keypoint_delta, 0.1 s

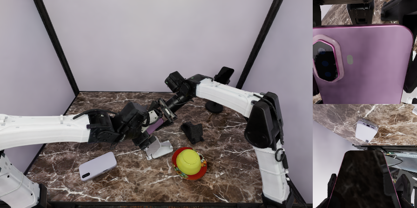R -11 462 424, -76 55 -34, 59 38 -71, 72. L -39 486 405, 37 67 64, 58 38 -73, 94. Camera 660, 1 65 76, 100 -1 0

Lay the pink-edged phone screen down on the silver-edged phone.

R500500500524515471476485529 L500497504508496500500494505
